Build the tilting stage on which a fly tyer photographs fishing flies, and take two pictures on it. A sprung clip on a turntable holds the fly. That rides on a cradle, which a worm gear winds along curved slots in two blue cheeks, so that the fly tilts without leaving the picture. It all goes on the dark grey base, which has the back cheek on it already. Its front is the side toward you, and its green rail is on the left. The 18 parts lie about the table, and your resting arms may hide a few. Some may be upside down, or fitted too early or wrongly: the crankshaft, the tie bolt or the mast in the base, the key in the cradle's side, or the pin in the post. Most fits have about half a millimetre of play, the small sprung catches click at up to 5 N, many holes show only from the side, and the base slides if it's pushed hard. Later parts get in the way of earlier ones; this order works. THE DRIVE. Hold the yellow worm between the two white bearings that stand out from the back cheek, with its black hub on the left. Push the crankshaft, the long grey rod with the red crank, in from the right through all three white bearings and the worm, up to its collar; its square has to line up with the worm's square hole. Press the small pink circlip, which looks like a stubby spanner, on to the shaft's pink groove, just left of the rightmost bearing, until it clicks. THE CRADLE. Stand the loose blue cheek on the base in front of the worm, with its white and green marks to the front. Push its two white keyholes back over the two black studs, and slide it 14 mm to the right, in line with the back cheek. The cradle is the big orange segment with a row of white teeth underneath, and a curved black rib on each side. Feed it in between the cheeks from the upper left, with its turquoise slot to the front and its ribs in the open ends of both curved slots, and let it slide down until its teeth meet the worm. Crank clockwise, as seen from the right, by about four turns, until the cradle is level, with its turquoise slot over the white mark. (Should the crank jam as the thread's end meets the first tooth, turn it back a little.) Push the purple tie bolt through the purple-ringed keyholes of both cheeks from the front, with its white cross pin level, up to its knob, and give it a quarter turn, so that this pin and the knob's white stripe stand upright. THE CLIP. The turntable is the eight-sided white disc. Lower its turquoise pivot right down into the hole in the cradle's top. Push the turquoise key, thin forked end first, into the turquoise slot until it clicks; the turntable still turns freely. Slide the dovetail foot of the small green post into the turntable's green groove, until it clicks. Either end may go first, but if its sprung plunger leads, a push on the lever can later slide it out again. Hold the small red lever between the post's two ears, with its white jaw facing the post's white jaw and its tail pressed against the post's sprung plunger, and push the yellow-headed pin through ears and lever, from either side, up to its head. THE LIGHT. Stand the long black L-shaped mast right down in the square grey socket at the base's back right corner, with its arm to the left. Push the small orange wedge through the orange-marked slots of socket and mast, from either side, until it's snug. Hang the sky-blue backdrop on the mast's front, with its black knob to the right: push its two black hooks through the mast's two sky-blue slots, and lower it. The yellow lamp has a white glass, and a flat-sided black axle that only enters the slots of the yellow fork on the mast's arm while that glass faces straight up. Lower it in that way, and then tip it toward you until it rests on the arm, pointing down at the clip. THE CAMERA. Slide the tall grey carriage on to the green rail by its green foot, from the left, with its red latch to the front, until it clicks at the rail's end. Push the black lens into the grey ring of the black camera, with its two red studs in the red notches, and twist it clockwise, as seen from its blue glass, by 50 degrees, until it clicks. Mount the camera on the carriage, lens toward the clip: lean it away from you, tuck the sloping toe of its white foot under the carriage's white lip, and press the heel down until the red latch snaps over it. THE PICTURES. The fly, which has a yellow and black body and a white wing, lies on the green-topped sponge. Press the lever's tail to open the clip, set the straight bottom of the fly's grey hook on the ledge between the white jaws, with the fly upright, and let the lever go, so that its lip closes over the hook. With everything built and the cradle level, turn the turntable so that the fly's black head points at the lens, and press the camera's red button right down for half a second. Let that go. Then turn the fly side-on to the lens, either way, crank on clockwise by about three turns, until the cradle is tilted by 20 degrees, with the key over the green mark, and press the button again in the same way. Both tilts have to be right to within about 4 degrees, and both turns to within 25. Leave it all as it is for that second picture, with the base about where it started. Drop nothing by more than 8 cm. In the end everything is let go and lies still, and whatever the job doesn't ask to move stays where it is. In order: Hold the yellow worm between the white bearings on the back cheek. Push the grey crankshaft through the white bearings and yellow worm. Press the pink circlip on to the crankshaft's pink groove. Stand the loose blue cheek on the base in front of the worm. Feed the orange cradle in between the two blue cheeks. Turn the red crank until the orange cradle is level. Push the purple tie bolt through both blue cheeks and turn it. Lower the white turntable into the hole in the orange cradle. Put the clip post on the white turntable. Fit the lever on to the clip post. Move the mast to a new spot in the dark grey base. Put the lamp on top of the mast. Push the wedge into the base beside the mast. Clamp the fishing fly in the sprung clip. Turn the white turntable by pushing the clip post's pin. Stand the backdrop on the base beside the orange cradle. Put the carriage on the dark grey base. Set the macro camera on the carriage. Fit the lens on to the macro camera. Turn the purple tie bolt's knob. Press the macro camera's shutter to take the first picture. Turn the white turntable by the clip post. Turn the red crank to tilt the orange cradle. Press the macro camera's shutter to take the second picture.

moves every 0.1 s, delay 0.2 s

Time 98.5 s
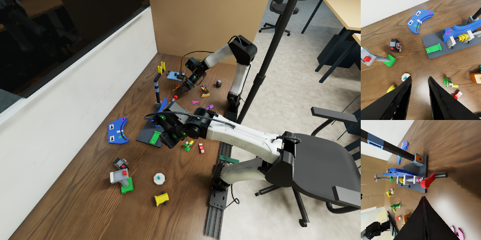C551 R501671439437561452518572567000 L484640335449583524556511582032

R494496514483498507500 L510494466501484498500
R494498516480499507500 L512494462501483497500
R494497514484500506500 L509494472501488499500
R492502513483501507500 L507491479501491501500
R491504513481501507500 L508492480501492500500
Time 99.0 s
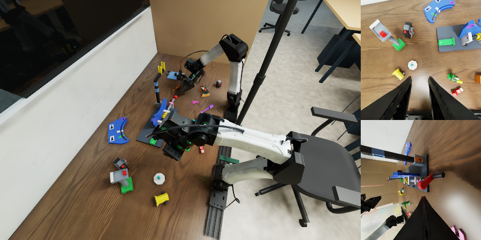C551 R501674444438551440521584549000 L487640320450586512537508593032

R489512512479502506500 L507494484501494500500
R488513508481503506500 L505494493
R490504505486502506500 L505496499
R491500501487502504500 L505497500
R489501500489502504500 L505497501
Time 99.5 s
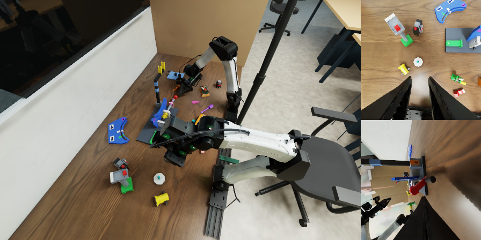C551 R498680446436538433522592532000 L488638315449586508529508595032

R491501500490502504500 L505497501
R495503493490501500500 L503497501
R497503489491500500500 L502498501
R496503489492499500500
R496502490492499500500
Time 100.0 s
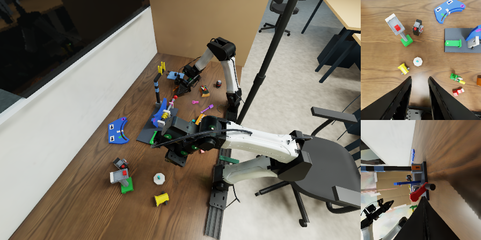C551 R494680446433534434519594529000 L489638315449585509529508595032

R495502491493499501500
R496503490493499500500
R499503491493499499500
R500502493493499500500
R501501496494499501500
